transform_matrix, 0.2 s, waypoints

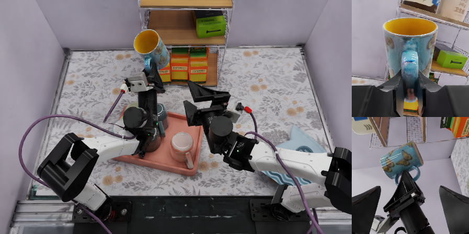R 289 -4 298, 98 21 -1, -4 13 -99, 90. L 381 119 324, 90 3 43, -10 -96 26, 15. Camera -185 26 975, 50 2 -86, 0 -100 -3
right matrix: 0.206 -0.038 0.978 0.289 -0.969 0.134 0.209 -0.004 -0.139 -0.990 -0.009 0.298; gripper: 0.090
left matrix: -0.415 -0.096 0.905 0.381 0.277 -0.960 0.026 0.119 0.866 0.262 0.425 0.324; gripper: 0.015

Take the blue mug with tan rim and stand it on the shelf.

right matrix: 0.108 -0.047 0.993 0.295 -0.987 0.112 0.112 -0.023 -0.116 -0.993 -0.035 0.289
left matrix: -0.431 -0.013 0.902 0.390 0.040 -0.999 0.005 0.104 0.902 0.038 0.431 0.323; gripper: 0.000
